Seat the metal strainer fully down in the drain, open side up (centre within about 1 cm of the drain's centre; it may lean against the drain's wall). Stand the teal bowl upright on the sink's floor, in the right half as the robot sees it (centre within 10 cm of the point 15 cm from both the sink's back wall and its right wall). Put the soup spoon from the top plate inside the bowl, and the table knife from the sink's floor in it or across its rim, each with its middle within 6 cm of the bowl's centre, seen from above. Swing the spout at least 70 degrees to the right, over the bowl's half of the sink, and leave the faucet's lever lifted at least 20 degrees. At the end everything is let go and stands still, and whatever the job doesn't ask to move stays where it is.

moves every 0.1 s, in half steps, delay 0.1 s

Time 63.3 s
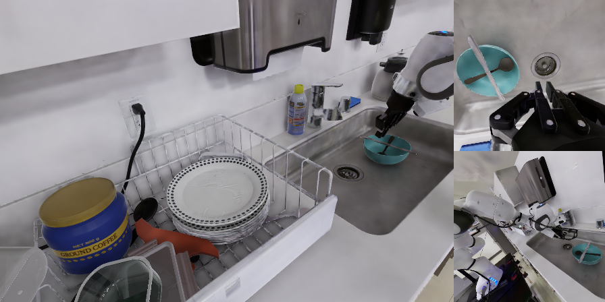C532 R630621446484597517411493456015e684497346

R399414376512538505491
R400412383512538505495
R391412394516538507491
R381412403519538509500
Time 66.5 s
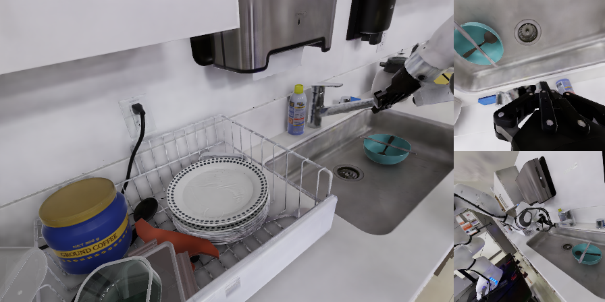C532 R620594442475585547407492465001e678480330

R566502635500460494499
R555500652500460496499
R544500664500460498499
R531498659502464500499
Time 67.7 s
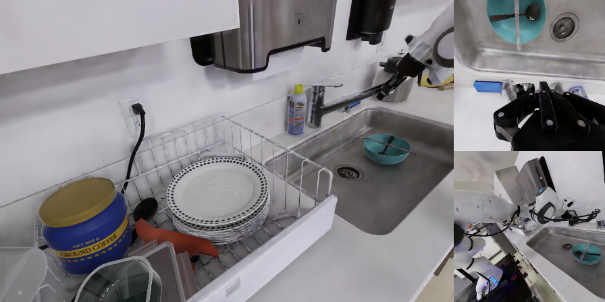C532 R637596472468588536425500434001e700503346

R504488530
R506490525
R505490516
R505494508
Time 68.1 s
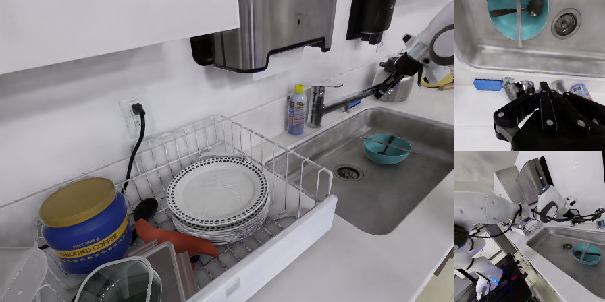C532 R637596475467587536425499434001e700505347

R506494504
R506494500
R504494500
R506494500
R504496498
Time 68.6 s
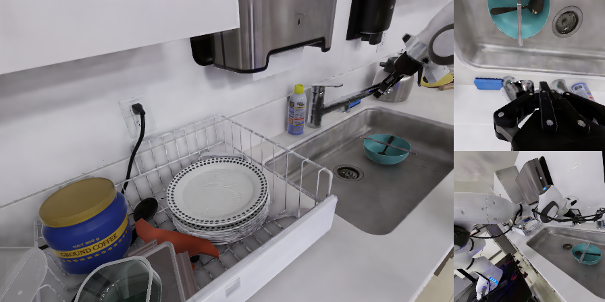C532 R637596476467587536425499434001e700506348

R504496498
R504498496
R504498496
R504498496
R504498496
R504498496
R504498496
R504498496
R504500496
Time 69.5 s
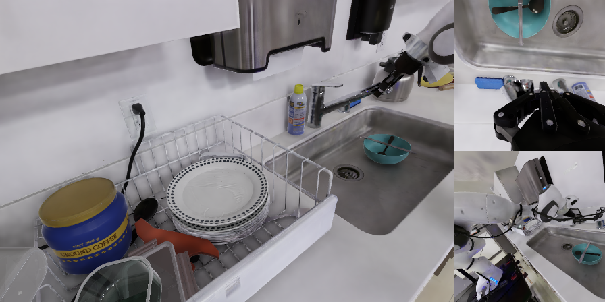C532 R637595476467587537425499434001e700506348

R502502496
R502504494
R502504494
R475502488506498504499
R447498480513496511499
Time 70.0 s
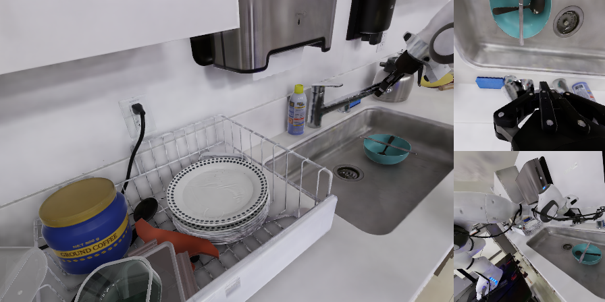C532 R637595476467587537425500434001e700506347

R398496467523490522499
R363494454528486528499
R357494460526486526499
R362492472521488522499
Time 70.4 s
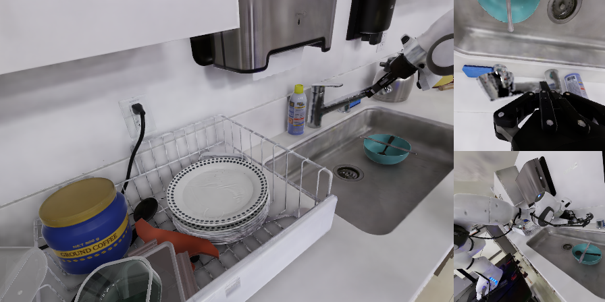C532 R625593473457579545427500431001e699505347

R376490495513492515499
R385492516509496509499
R398490529506498506499
R409486540504500504499
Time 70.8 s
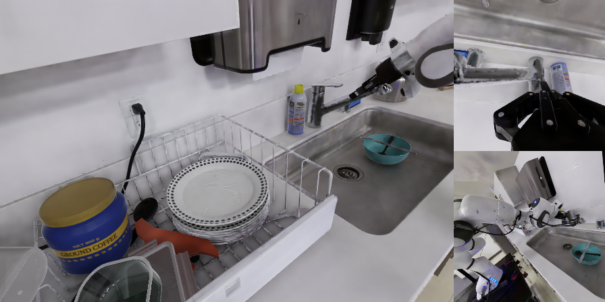C532 R609592470451573548431500428001e695505349

R429476543
R447472540
R461472537
R467472534496502504499
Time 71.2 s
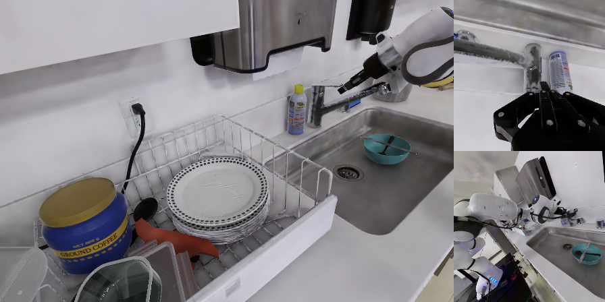C532 R601587474450571549431503427001e689506351

R465468534496502506499
R462462533496502506499
R460464531495502508499
R460466531498500506499
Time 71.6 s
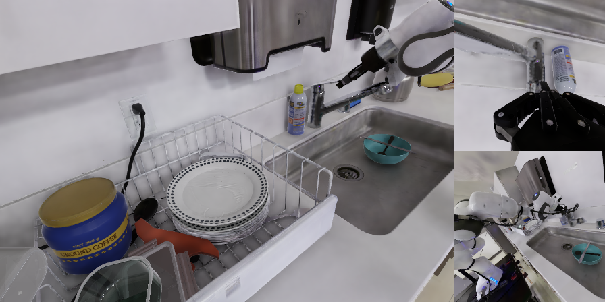C532 R600582477451572549431503428001e687506351

R460468529498500506499
R460468529498500506499
R462478523496500506499
R467488520496500506499
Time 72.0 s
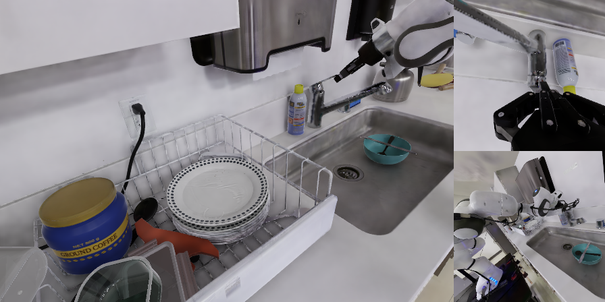C532 R598578479451572550430503428001e686505352

R471496514498500506499
R473500512498500506499
R473502510498500506499
R473502510498500506499
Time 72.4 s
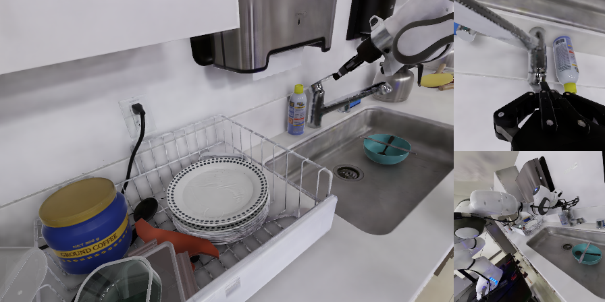C532 R597576480451572550430503428001e685506352

R475502510498500506499
R479502509498500506499
R488502505
R496502504
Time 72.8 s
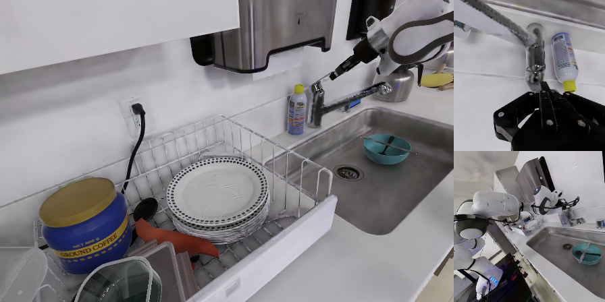C532 R594576481450571549431501428001e684507353

hold
R504496500
R504496500
R504496500
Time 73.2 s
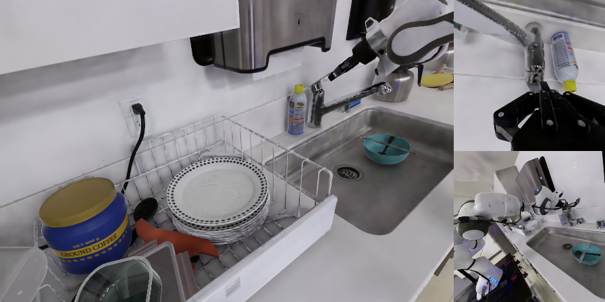C532 R593577482449571549430499428001e684509354

R517502481
R531510462
R549514435498500496514
R562520412496502494500
R583514374487506483522
R597506345478510476513
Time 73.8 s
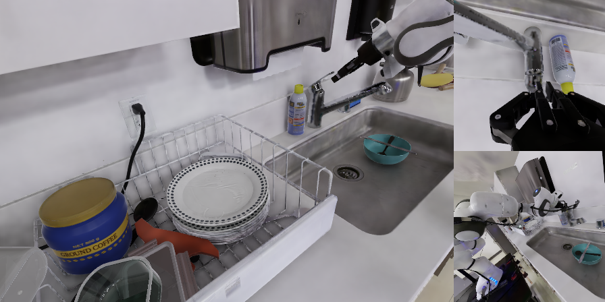C532 R597578477449571548430498428015e688505351

R609496317470516468536
R621494300463518461527
R629498291461522457540
R637504289459522455540
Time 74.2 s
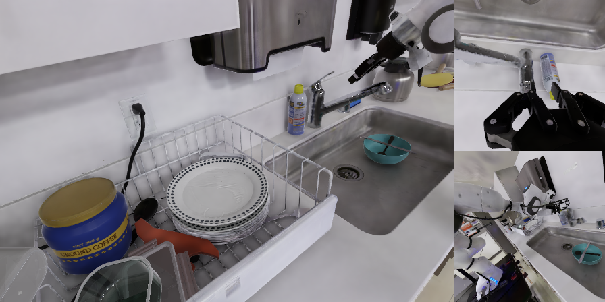C532 R607573459456580541427495432040e692490337

R628516315465522457540
R618526340471520460534
R592538390480514468524
R569542429488508475514
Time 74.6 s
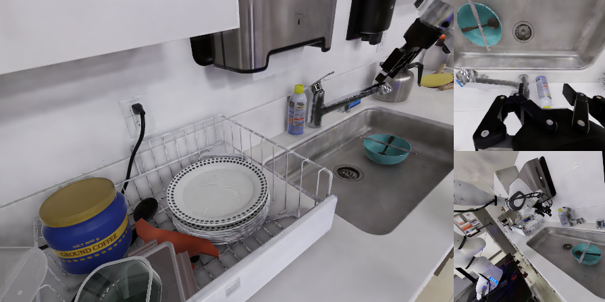C532 R618568437470591530421495439079e689474318

R553542456493504481500
R540536469495502488500
R534530476495502492500
R532528478497502492500
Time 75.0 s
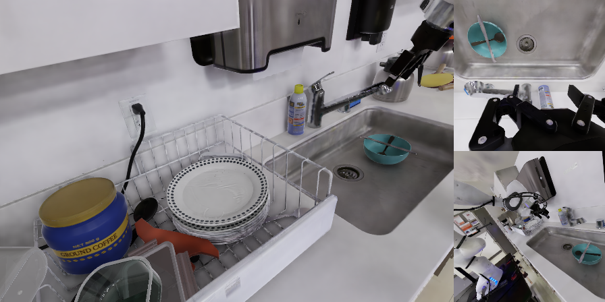C532 R622570432477593528419498441089e684471312

R525522484496500494500
R517514489
R506504494
hold
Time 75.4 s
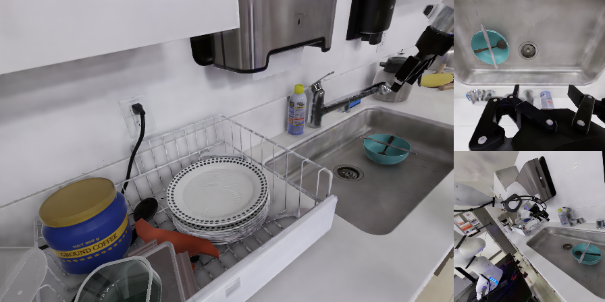C532 R626573429480594527419499441089e683470311

hold
hold
hold
hold
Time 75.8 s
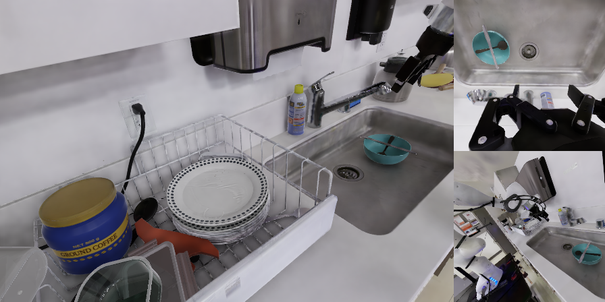C532 R626573429480594527419500441089e682470310

hold
hold
hold
hold
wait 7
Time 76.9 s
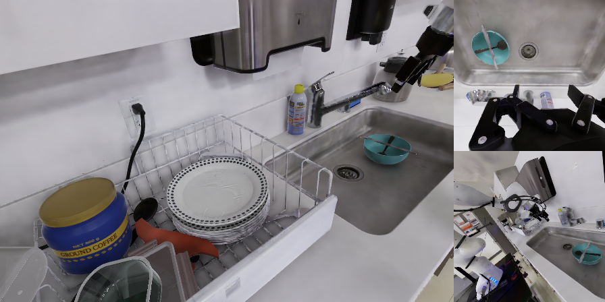C532 R626573429480594527419499441089e682470310

done
